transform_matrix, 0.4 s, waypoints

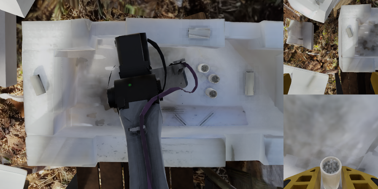R 387 -83 48, 1 2 -100, -96 -28 -1, 20. L 275 200 389, 48 2 -88, 1 -100 -1, 93. Camera 442 -113 869, -10 3 -99, 0 -100 -3
right matrix: 0.276 -0.961 0.009 0.387 -0.961 -0.276 0.017 -0.083 -0.014 -0.013 -1.000 0.048; gripper: 0.020
left matrix: 0.877 0.012 0.480 0.275 0.003 -1.000 0.018 0.200 0.480 -0.014 -0.877 0.389; gripper: 0.093

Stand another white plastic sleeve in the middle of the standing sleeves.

right matrix: 0.231 -0.967 0.106 0.383 -0.892 -0.254 -0.374 -0.125 0.388 -0.009 -0.921 0.071; gripper: 0.007
left matrix: 0.877 0.012 0.480 0.275 0.003 -1.000 0.018 0.201 0.480 -0.014 -0.877 0.389
